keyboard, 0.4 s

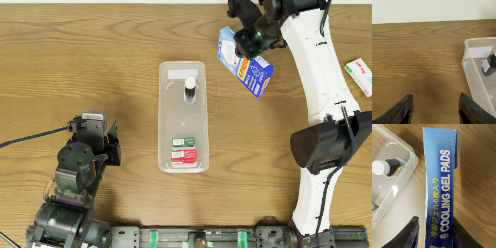R 146 664 415, -22 96 19, 81 7 58, 28. L -180 673 223, 6 45 89, 100 -1 -6, 40. Camera 893, 1 95 32, 100 -1 0

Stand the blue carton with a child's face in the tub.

R> a45 r7 s12 i1 e7 x2 L> a20 r5 s22 i6 q3 l1 x1
